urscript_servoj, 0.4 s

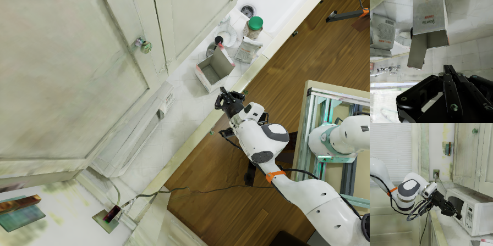R joints 94 65 -74 -152 29 176 65, 512 -96 248, 43 -73 -53, 87 50 2, 0. Camera 612 209 1201, 3 -14 -99, -98 -21 1
servoj([1.6426, 1.1297, -1.2936, -2.6574, 0.5145, 3.0725, 1.1380])
rq_move(255)

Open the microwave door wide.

servoj([1.5639, 1.0381, -1.3083, -2.5436, 0.4448, 3.1140, 1.0196])
